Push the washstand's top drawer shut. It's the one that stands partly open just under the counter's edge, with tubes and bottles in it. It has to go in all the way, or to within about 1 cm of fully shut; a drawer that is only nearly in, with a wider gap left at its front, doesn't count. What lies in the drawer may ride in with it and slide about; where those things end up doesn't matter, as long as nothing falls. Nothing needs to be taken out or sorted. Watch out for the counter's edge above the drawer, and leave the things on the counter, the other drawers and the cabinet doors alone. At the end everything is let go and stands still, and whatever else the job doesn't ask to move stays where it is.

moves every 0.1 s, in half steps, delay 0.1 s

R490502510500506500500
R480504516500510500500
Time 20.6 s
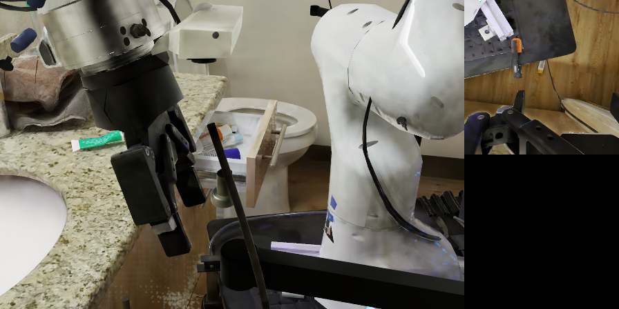C528 R490577359533594487492490401087e570477416

R458510537500524500500
R440514553500534500500
R421520582500548497500
R410526603500558497500
R405530627502568496482
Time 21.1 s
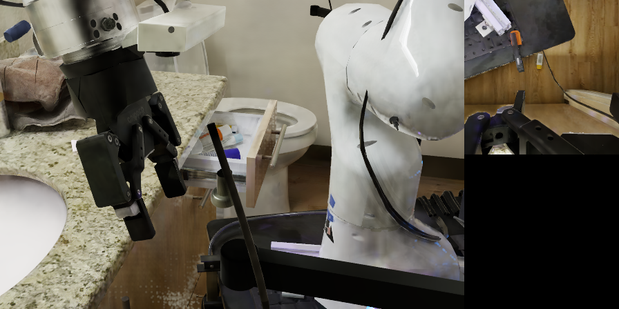C528 R481579366530593480475488404087e568476415

R405532641502574496482
R414534654502578496468
R423534660502578496479
R437532666500578494466
R445532669500578494472
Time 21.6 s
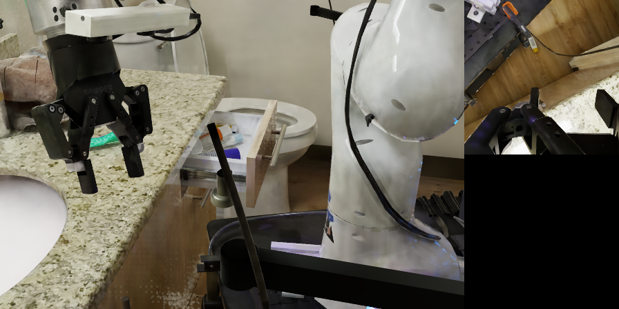C528 R464584393520592466434487426057e561474412

R459530673500576494465
R467528676499576493475
R482528676499574493468
R491528678499574493478
R504530677497574494486
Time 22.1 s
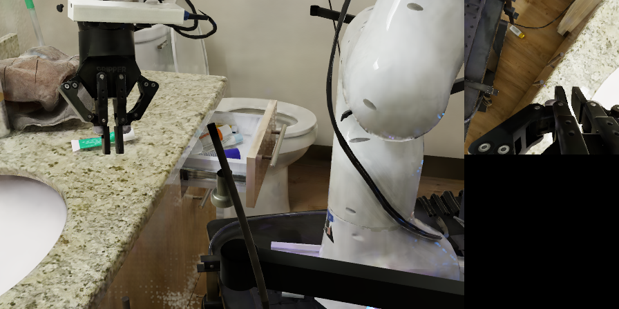C528 R459590425503591458407487466008e555473413

R514530676497574494500
R526530673496576496500
R536530670493576496500
R547532664492574497500
R556534662493574498500
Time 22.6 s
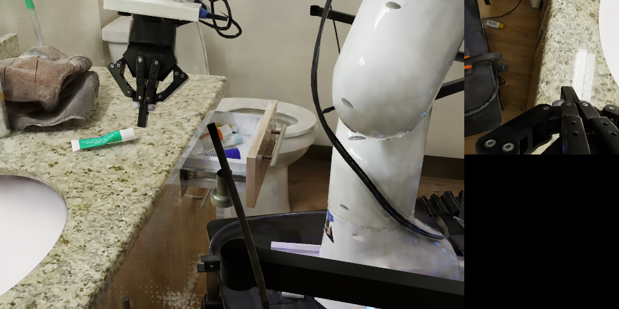C528 R463595454487590459401489507000e550472416

R566538658493574498500
R573540654493574498500
R584542648492574500500
R593544643492572500500
R603548636492572500500
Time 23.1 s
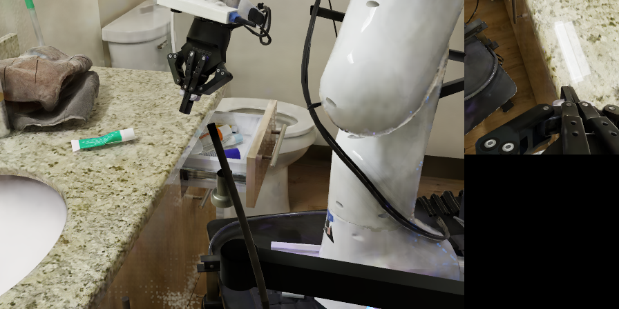C528 R479602485467588466417490556000e544473423

R610552632493570501500
R618558626493568501500
R623562620493568501500
R629570612493568501500
R632576606494566503500
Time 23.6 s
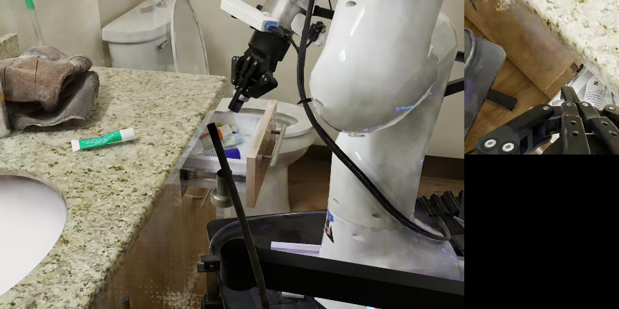C528 R500612508452586481452493587000e537476433

R636586595494566503500
R636594586493566504500
R622600575491562505500
R610604564491558505500
R582600552493548507500
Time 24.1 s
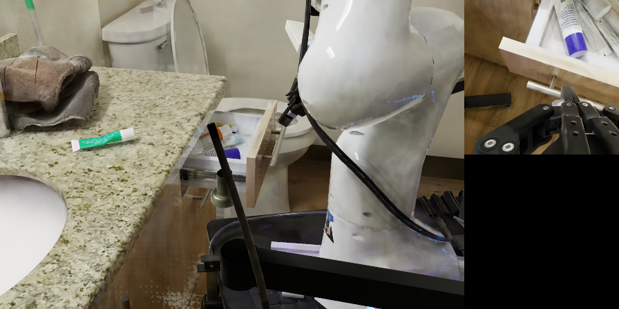C528 R526627523446584501495496600000e528484449

R559594543493540507500
R536576532496528507500
R522558526497520506500
R509532522500510506500
R501514518501504504500
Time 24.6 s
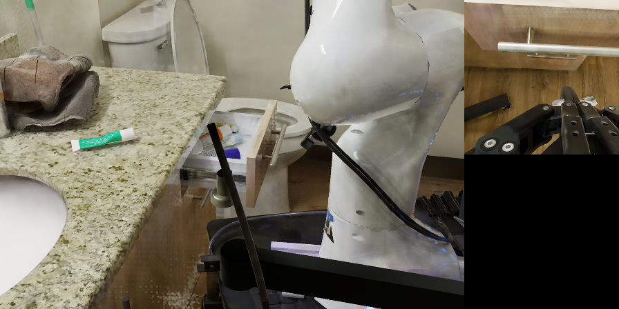C528 R537642527445583510518501598000e524495463

R497500517
R494496514504502504500
R494494511503502506500
R494496508503502506500
R496496507
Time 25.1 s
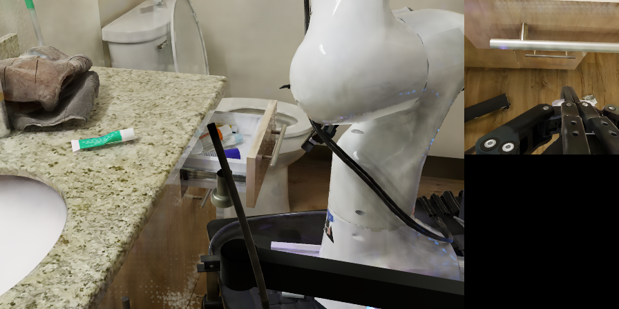C528 R537643529445583510519501598000e523496465

R500498506
hold
hold
hold
hold
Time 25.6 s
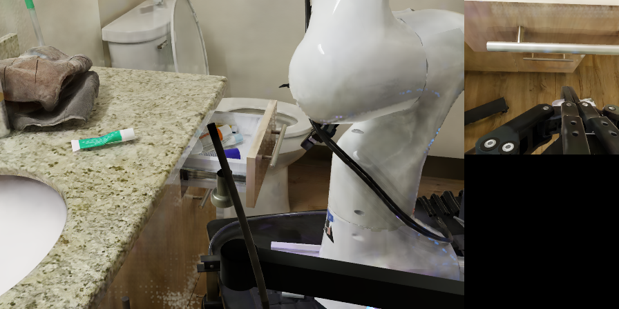C528 R537643530444582511520500598000e524497466

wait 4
R483518511
R467538523
R450544528
R441546528
R447534522497500494500
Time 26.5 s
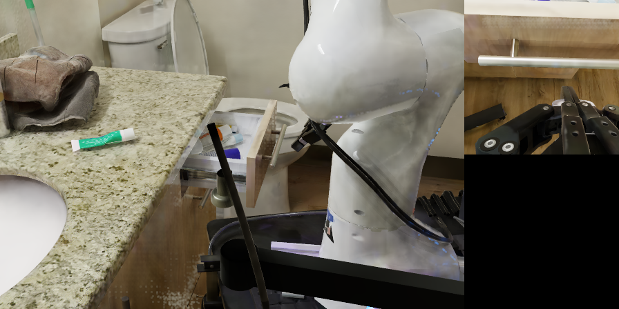C528 R530645532442580512520500598000e523499467

R451522518499502493500
R447512517499504493500
R437506518497504494500
R423502520496504496500
R413502521496504496500
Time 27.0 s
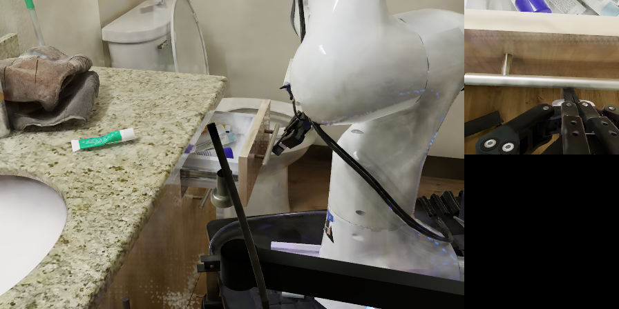C528 R521649535442581512519499598000e519501468

R407502524497504494500
R406502522497504494500
R409502523497504494500
R416502521499504496500
R441502516497504497500
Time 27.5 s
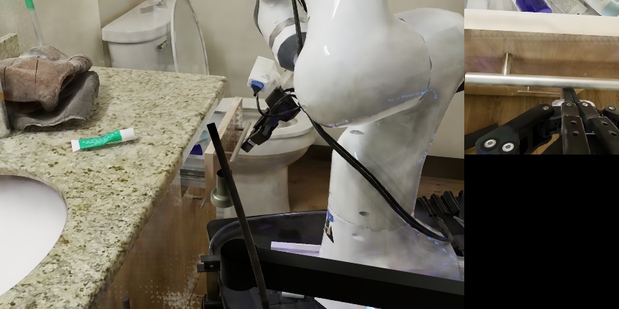C528 R503649539443581511518499598000e512502465

R443502515
R444500517
R449500515
R451500515
R459500514499504496500
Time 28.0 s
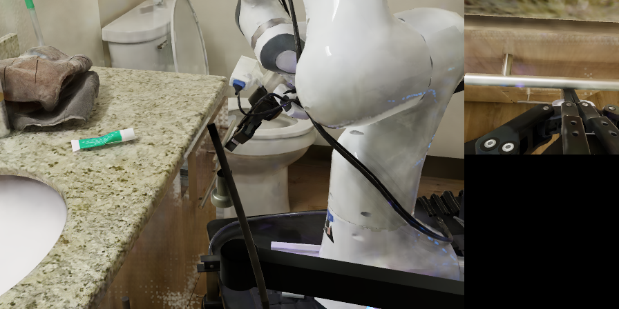C528 R494649540443581511518500598000e509503465

R469502510499506496500
R480506508497506494500
R486508505497506494500
R486508505497504494500
R484508507497504494500
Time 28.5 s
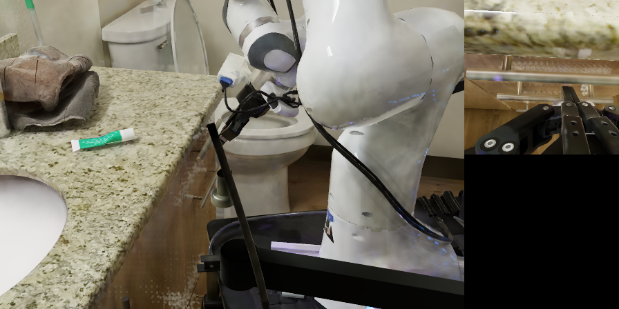C528 R488648542442581511518499598000e508503464

R486508505497504494500
R487508504497504494500
R490506504497504494500
R490504504499504496500
R491504503499504496500
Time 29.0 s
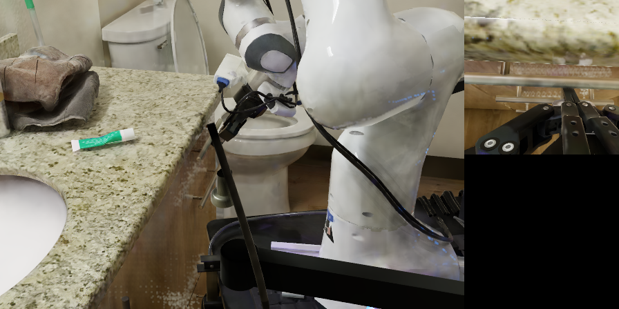C528 R487648542443581511519499598000e507504464

R491504503
R491502503
R491502503
R493500501
R494498503
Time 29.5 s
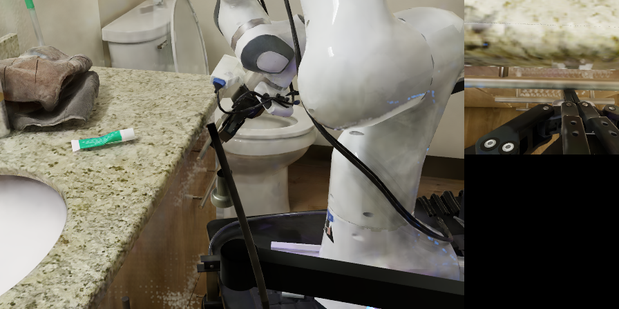C528 R487649542445583512520500598000e506504463

R496496501
R496496501
R496496501
R496496501
R496496501
R496496501
R496496501
R496496501
R514490498500500503540
R534484493500500500540
R563462485500500500540
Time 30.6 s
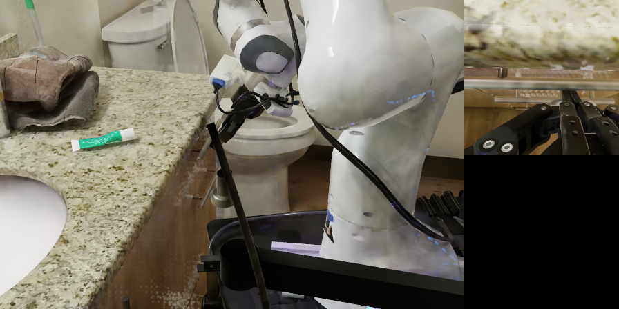C528 R487649543445583512521500598008e506504463

R590442476500498500540
R606416464497498500540
R611400451497496500540
R592404449497498500540
R573416446494498500536
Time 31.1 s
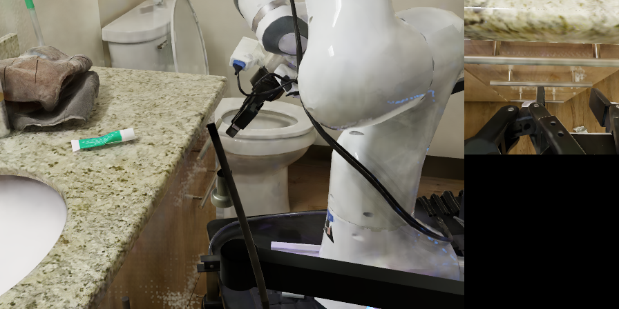C528 R498638545445582514521497598056e511498460

R550448448494498500526
R534476452493498498517
R528498454494496497507
R527510458493496496500
R528512463493496496500
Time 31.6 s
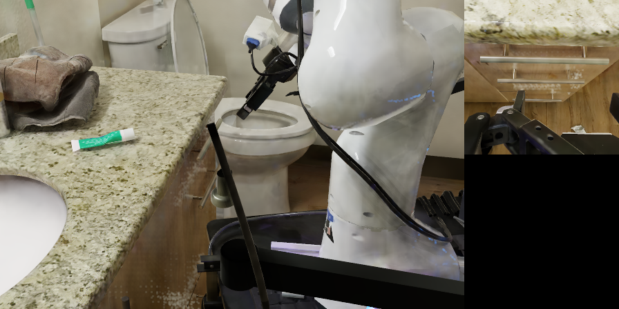C528 R502628543443581515522497598087e517490455

R527510464495496494500
R525506471496498496500
R519500482
R513496493
R507496502
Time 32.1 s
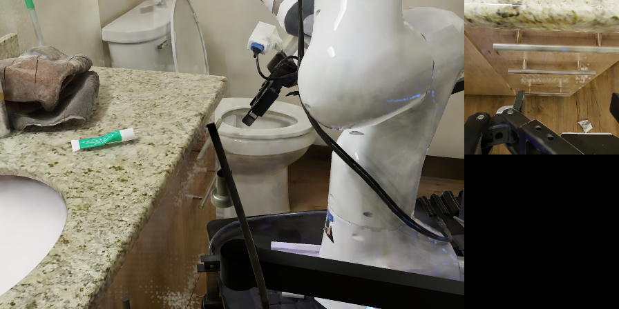C528 R505630538444582511520500598087e518490454

R504498504
R501500504
R500504503
R499504501
R499504501
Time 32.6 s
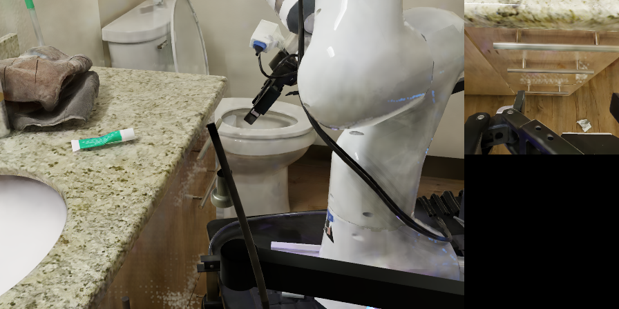C528 R506629538444582512520500598087e519489454

R497504500
R497504500
R497504500
hold
hold
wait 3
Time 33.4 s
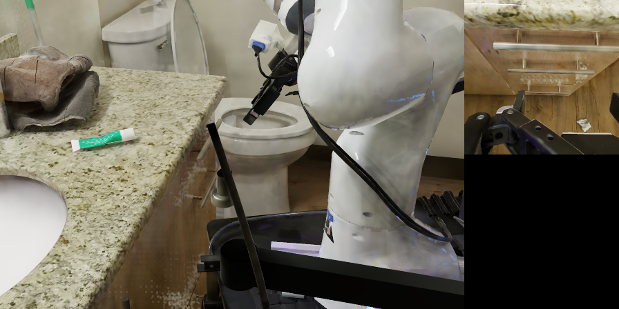C528 R506629538445582512520499598087e519489454

hold
hold
hold
hold
hold
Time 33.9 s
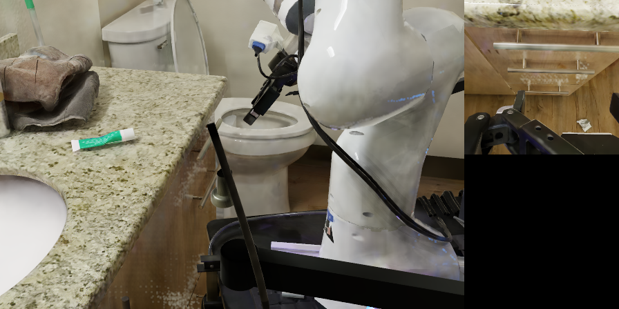C528 R506629538445582512520499598087e519489454

hold
hold
hold
hold
hold
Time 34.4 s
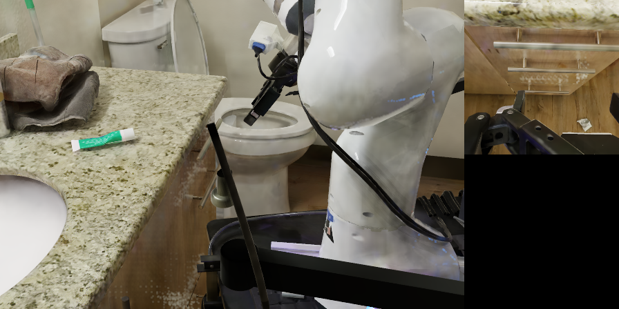C528 R506629538445583512520500598087e519489454

done
